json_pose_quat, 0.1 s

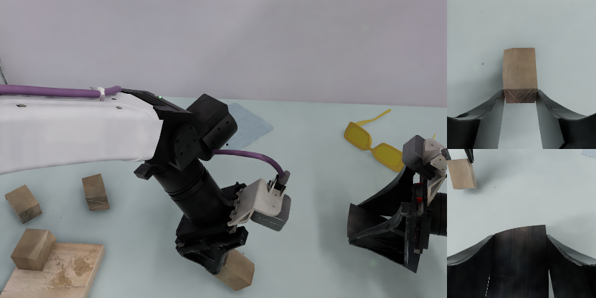R 338 -189 97, 33 91 -26, 94 -35 -1, 61. L 288 21 68, -15 -52 -84, -98 20 5, 38. Camera -34 7 565, 75 3 -67, 5 -100 1
{"right": {"position": [0.338, -0.189, 0.097], "rotation": [0.350, -0.653, -0.453, -0.496], "gripper": 0.061}, "left": {"position": [0.288, 0.021, 0.068], "rotation": [0.234, 0.613, -0.737, 0.161], "gripper": 0.038}}

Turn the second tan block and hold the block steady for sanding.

{"right": {"gripper": 0.043}, "left": {"position": [0.297, 0.007, 0.094], "rotation": [0.303, 0.604, -0.685, 0.273], "gripper": 0.000}}
